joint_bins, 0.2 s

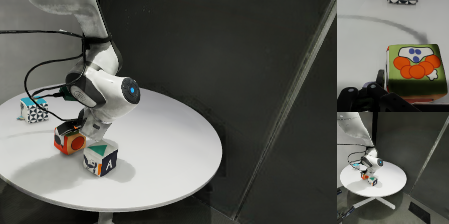R joints -9 34 5 -120 65 132 39, 556 98 84, 8 71 -70, 99 -13 -2, 84. Camera 97 -468 534, 82 40 -42, 51 -83 20

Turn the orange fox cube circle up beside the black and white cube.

128 133 129 129 131 130 123 255
